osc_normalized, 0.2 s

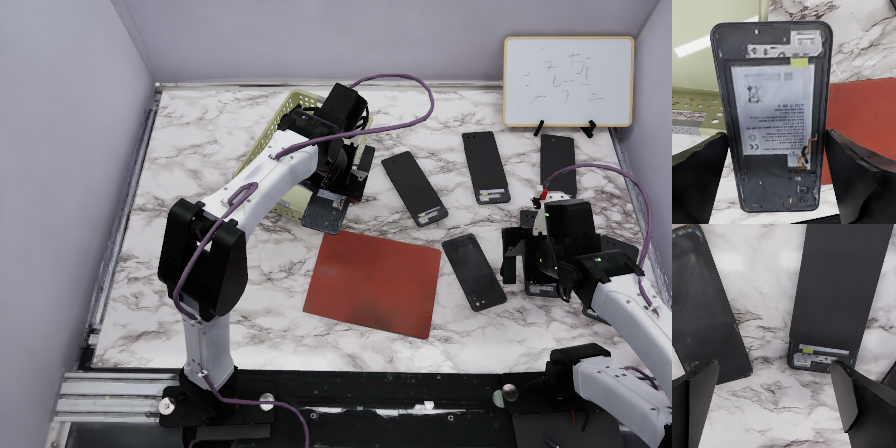R 217 -282 75, 57 0 -82, 1 -100 1, 91. L 365 84 144, 38 -14 -91, -35 -94 0, 75. Camera -155 76 940, 49 0 -87, -3 -100 -2

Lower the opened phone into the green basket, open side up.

[-0.008, -0.041, -0.001, -0.006, -0.010, -0.029, -0.99, 0.101, 0.062, -0.008, 0.007, 0.007, -0.007, -0.32]
